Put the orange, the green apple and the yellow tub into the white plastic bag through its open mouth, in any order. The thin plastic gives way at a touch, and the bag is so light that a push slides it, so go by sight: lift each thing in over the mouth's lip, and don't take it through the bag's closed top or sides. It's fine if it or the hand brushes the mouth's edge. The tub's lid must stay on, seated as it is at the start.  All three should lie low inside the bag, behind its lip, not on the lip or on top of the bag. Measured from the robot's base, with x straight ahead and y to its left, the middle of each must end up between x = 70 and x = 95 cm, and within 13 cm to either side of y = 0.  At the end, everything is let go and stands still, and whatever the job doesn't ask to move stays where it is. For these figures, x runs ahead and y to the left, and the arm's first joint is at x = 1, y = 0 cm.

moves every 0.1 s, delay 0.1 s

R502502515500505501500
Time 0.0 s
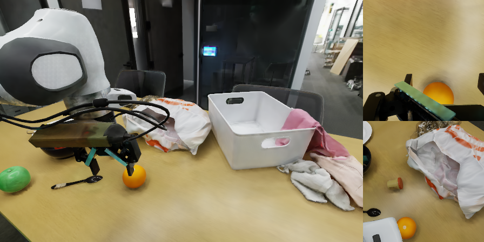C528 R457583332506600499401506510088e410483227

R504504529501509502500
R504503531501509502500
R505507540500513503500
R505510545500515504500
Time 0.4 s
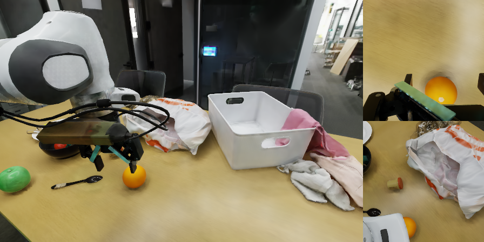C528 R458584336506600500402506516088e411482231

R505511546500517505500
R505514542500513504500
R505515536500510503500
R503514529500507502500
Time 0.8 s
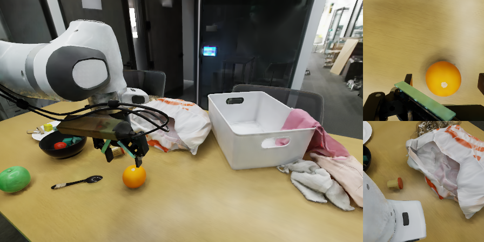C528 R460588347503600500404503529088e415480243

R502512524500506502500
R501509520501505502500
R501506518501504502500
R500505516501504502500
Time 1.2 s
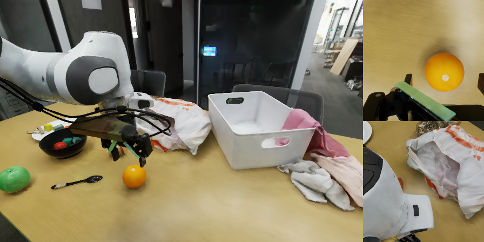C528 R461592352502600499406502533088e418479251

R500504515501504501500
R500504515501504501500
R500504514501503501500
R499502512
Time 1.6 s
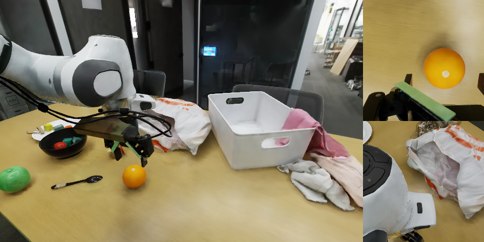C528 R461594354501600499406502535088e419479254

R499501510
R498499509
R498499508
R498498507
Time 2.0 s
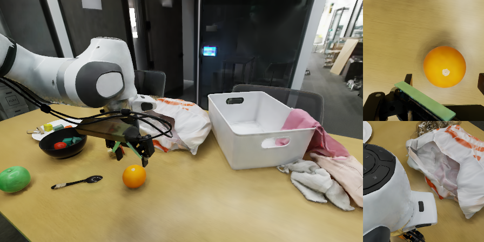C528 R461595355501600499406502535088e420479255

R498498507
R499499506
R500500504
hold
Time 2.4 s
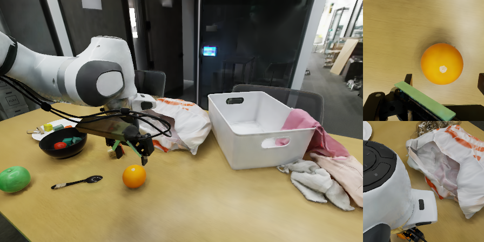C528 R461594357501600500407501536088e420479256

hold
hold
hold
hold
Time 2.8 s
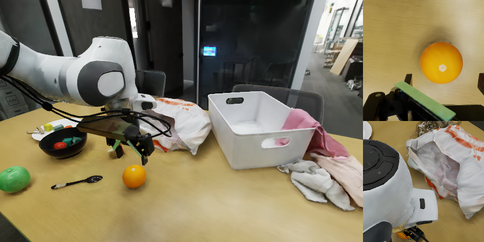C528 R461594357500600500407500537088e420480257

hold
R498510500
R496521501
R495531500
R495536498
R497534497
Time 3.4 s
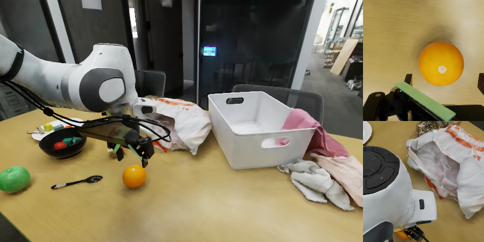C528 R460599358501600500407500537088e421480259

R498523497
R498518497
R498515497
R498514497
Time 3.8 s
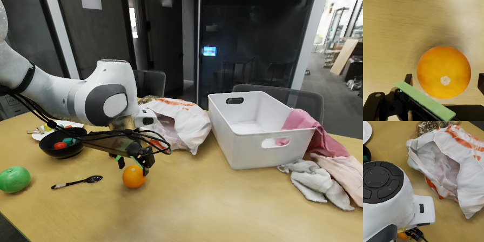C528 R460607358500600500407500537088e422480264

R498513497
R498512497
R498511497
R498511496
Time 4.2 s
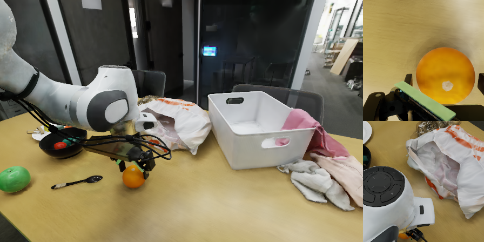C528 R460610358500600500407500537088e423481266

R498511496
R498509496
R498506496
R498503496500500500460
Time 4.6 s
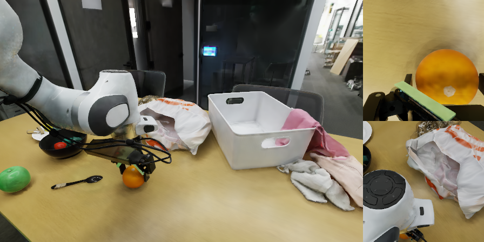C528 R460612358500600500407500537088e424481267

R498502496500500500460
R498501496500500500460
R498501497500500500460
R498501497500500500460
